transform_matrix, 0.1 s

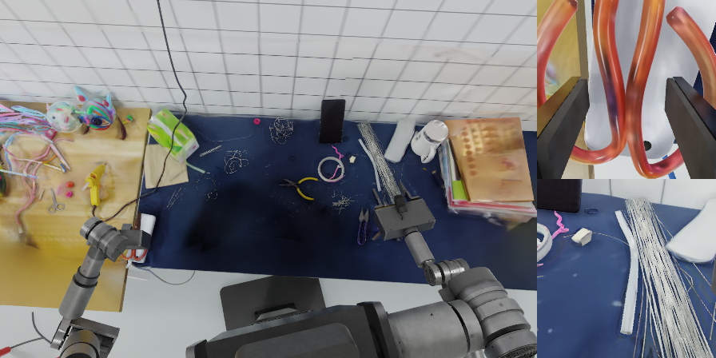R 370 -421 92, 92 0 -38, 1 -100 2, 80. L 382 395 46, 0 -1 -100, -23 -97 1, 35. Camera 121 20 1287, 29 -7 -95, -22 -98 0
right matrix: 0.383 0.013 0.924 0.370 0.027 -1.000 0.003 -0.421 0.923 0.024 -0.383 0.092; gripper: 0.080
left matrix: 0.972 -0.234 -0.003 0.382 -0.234 -0.972 -0.009 0.395 -0.001 0.010 -1.000 0.046; gripper: 0.035

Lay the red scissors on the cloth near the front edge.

right matrix: 0.383 0.013 0.923 0.371 0.027 -1.000 0.003 -0.420 0.923 0.024 -0.384 0.094
left matrix: 0.970 -0.242 -0.004 0.381 -0.242 -0.970 -0.008 0.395 -0.002 0.009 -1.000 0.043; gripper: 0.000
